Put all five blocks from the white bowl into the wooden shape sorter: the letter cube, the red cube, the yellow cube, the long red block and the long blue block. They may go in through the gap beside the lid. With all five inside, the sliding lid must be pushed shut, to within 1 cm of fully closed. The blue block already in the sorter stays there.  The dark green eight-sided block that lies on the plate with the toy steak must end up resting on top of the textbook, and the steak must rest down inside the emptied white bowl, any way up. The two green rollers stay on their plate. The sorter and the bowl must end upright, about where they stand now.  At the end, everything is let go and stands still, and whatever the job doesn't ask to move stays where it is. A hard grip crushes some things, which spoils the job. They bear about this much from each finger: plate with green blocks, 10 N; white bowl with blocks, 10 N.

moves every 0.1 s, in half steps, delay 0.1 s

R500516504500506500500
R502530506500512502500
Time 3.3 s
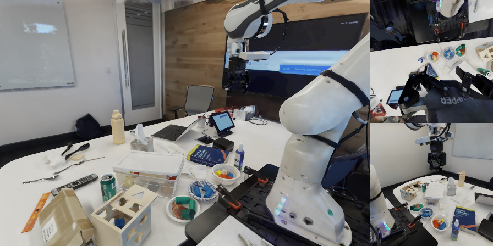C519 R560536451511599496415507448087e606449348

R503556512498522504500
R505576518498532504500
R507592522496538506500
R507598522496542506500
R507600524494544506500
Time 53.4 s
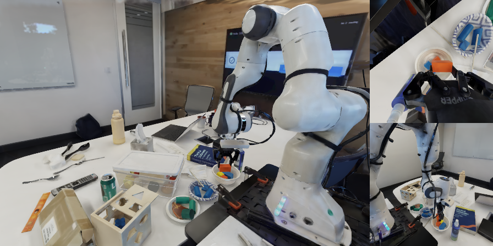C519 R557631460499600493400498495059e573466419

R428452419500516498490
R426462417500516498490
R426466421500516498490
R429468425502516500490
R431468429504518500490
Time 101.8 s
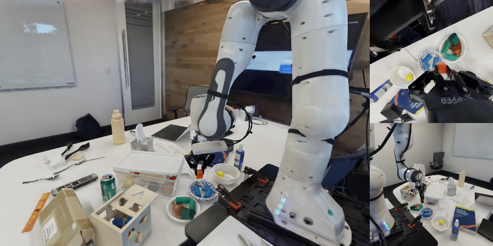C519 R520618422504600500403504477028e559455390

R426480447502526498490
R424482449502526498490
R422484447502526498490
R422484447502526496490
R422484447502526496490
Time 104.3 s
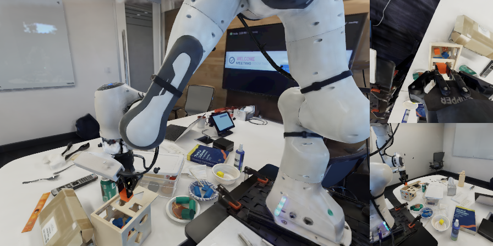C519 R455603371502600507409498542028e542460365

R469512481500508494490
R471512481500508494490
R475512483500508494490
R475512485500508494490
R475512485500508496490
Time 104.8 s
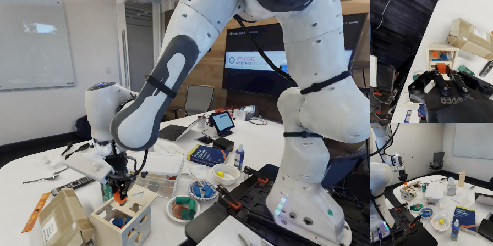C519 R452603368502600508411498545028e541462363

R479512489500506496490
R484514493500504494490
R488514495500504494490
R490516498500504494490
R490516498498504494490
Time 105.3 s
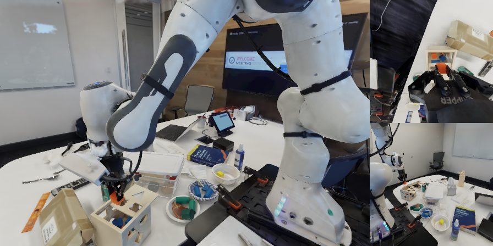C519 R450602367501600508412497547028e540463363

R492514498498502494490
R492512498
R492510498
R496506500
hold
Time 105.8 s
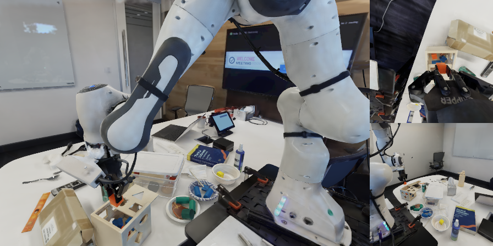C519 R449604366504600507412500548028e538464362

hold
R502496500
R502496500
R502496500
R504496500
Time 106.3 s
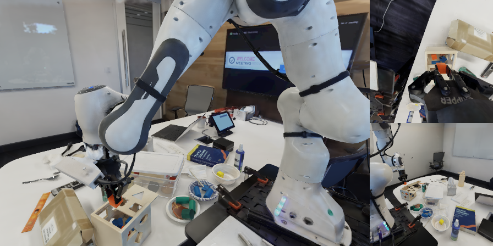C519 R448605366504600507412500548028e537465362

R504496500
R504496500
R504496500
R504496500
R496506504500500508490
R490516506501500516490
R482528509501500524490
R480536511501500528490
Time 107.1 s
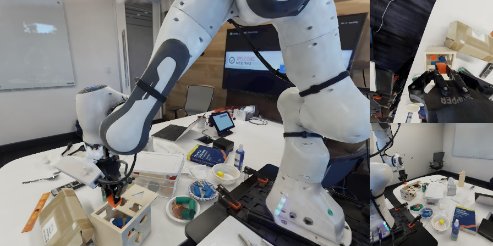C519 R447605366501600507412498547028e537465362

R483544513503500528490
R485550515503500526490
R489562513503500520490
R493572512505500512490
R492580508504500508490
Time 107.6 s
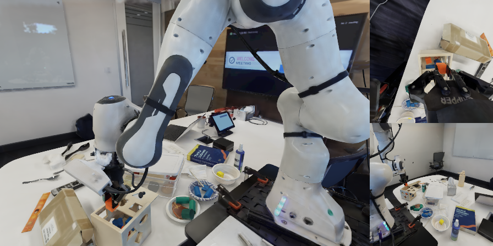C519 R445613368487599506413486547028e534468362

R490582508504500506490
R486580505502500506490
R480574505502500506490
R476564503502500506490
R476556501502500506490
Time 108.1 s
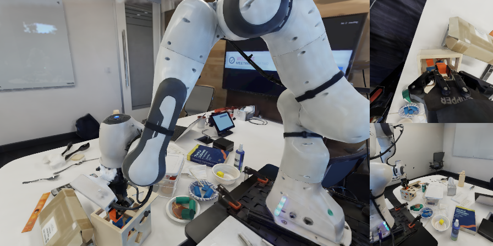C519 R446624369487599507413486547028e528474362

R476548499502500506490
R478540499500502506490
R478536499500502506490
R480532499500502506490
R480532497500502506490
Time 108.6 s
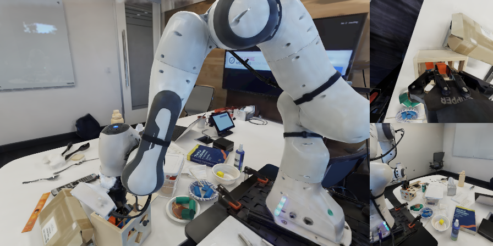C519 R445630370487599508413485546028e524478361

R482532497500502506490
R482530495500502506490
R484524495500502506490
R484520495500502506490
R486516495500502506490
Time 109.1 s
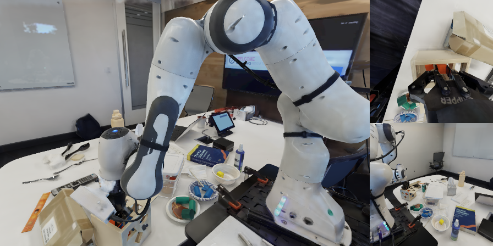C519 R444633370487599508412485546028e523481361

R486514495500502506490
R488514495500502506490
R488514495500502506490
R490512496
R494510496
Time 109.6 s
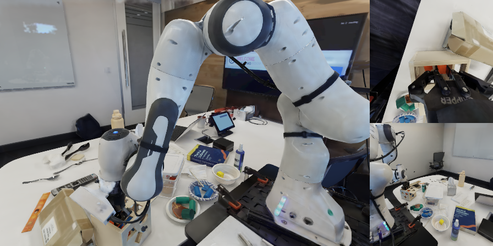C519 R443634370486599508413484547028e522482361

R496504496
R498500496
R498498496
R500496498
hold
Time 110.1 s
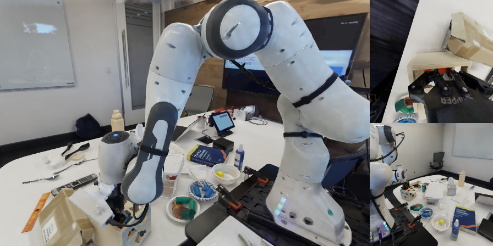C519 R442635369485598508413483547028e521483361

R502498502
R504498502
R504498502
R504498502
R504498502
R504498502
R504498502500500500514
R504498502500500500510
R504498502500500500510
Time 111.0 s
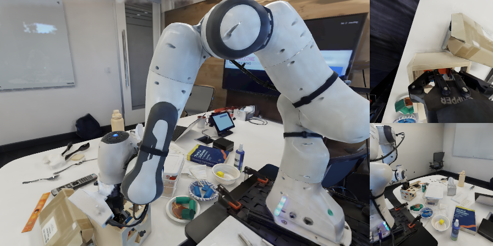C519 R442635369485598508413483547036e521483361

R504498502
R506484504
R510468506
R516442507
R522420509
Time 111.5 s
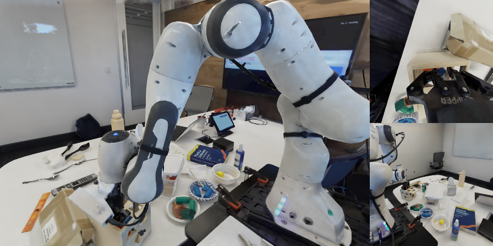C519 R442633370484598508414482547038e523480361

R526404507
R528394505498498494500
R536392506495498486500
R542394508491496480500
R563420523489496476500
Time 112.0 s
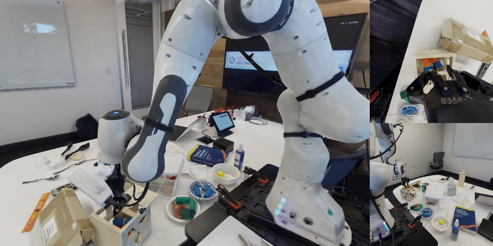C519 R444616371487599508414484548038e531470363

R581444530485496477500
R596470536485496479500
R602484536483496479500
R604488533483496479500
R602488532483494479500
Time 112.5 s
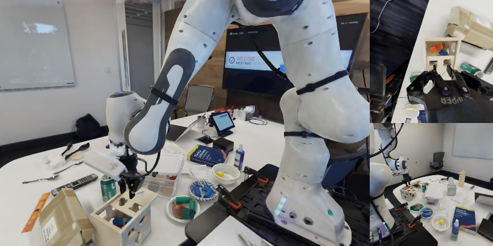C519 R458610380500600502413499549038e540462369

R597488530483494481526
R595490530483496481526
R595494528483496481522
R593496528481496481512
R591500528481496483500
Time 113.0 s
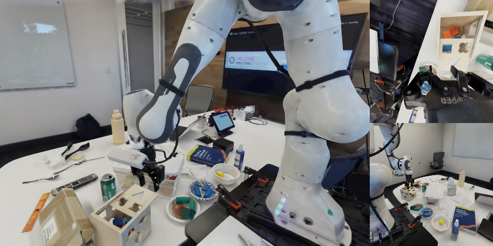C519 R476611389513599496414513548064e544459374

R591502530481496483500
R589506530481496483500
R589510530481496483500
R583518530481498481500
R579526528481498479500
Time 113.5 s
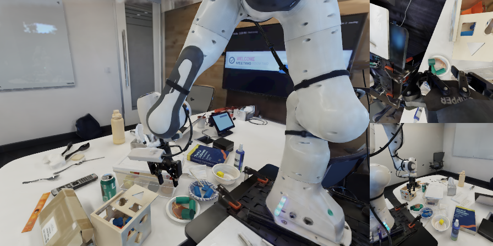C519 R491614396524597490415526547064e546459379

R563550519483498485500
R544566510488498491500
R528562501490496496500
R512562497492498500500
R504556496492498502500
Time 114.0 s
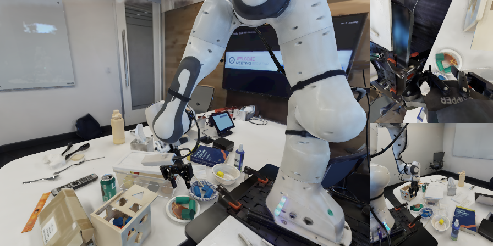C519 R503621400533593485418536545064e543462382

R500552498492498504500
R496546498494498504500
R492538498494498504500
R490534498494498504500
R488530497494498504500
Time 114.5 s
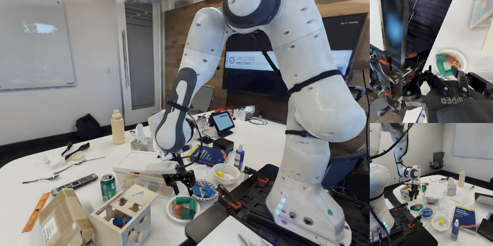C519 R505629400533593485418536545064e538466384

R486528497492498504500
R484530497492500504500
R484530497492500506500
R482526497494500506500
R482520497494498504500
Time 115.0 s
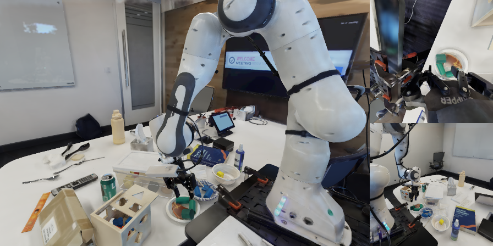C519 R506632400533593485418536545064e536468385

R482514495492498504500
R480512495492498504500
R482510495492498504500
R482510495492498504500
R486510497494500504500
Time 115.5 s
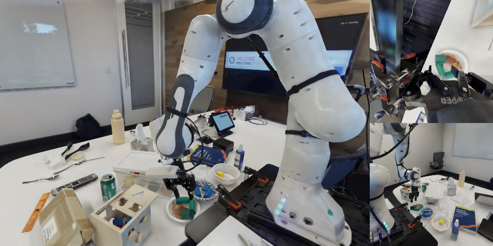C519 R505633400533593485418536544064e535469385

R490508498
R496506498
R498502498
hold
hold
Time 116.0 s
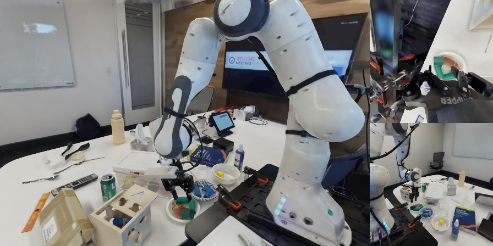C519 R504635399531593482417536543064e534471387

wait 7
R508510500
R514524497500498498500
R522542495
R528554493
R526550493
R522546493
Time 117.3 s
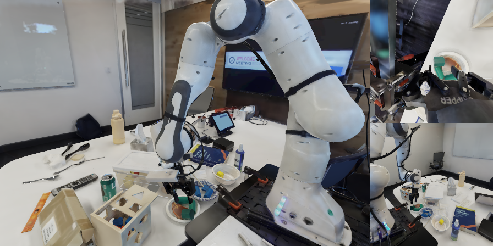C519 R506640399532593483417536544064e532473387

R516538493
R512532493
R510528494
R508526496
R508524496
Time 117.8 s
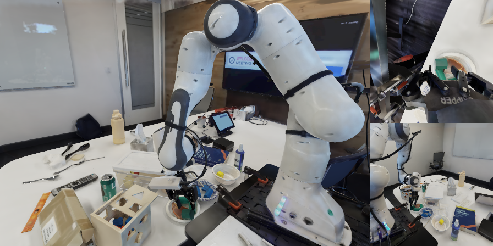C519 R508645398532593483417536543064e529477388

R508524498
R508524498
R506520498
R502516498
R500512498
